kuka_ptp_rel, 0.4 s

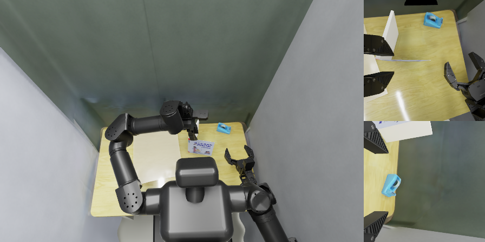R joints 59 -22 -13 -145 -24 5 -3, 354 -278 150, 96 14 -24, 14 -99 -2, 108. L joints -97 25 -74 -116 26 82 -77, 368 -35 282, -5 -28 -96, -98 21 -1, 33. Camera -149 36 1289, 52 0 -85, -4 -100 -2

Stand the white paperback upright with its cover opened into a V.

L: PTP_REL {A1 1.79, A2 6.10, A3 2.76, A4 -3.41, A5 4.21, A6 -2.87, A7 3.01}
L: GRIP(33.5)
